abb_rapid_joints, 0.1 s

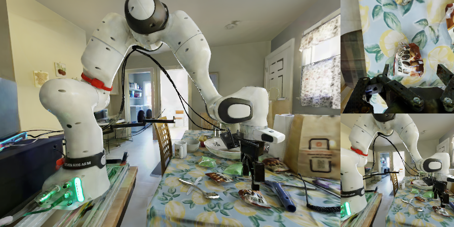R joints -3 31 0 -117 0 148 12, 589 -33 72, -2 0 -100, 26 97 0, 88. Camera 273 -485 373, 6 99 -8, 100 -6 -3
MoveAbsJ [-3.4,30.7,0.1,-117.1,0.1,147.6,11.6], vmax, fine, tool0;
g_MoveTo 87.8;

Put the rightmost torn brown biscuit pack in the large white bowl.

MoveAbsJ [-3.6,35.8,0.0,-115.1,0.3,152.0,12.3], vmax, fine, tool0;
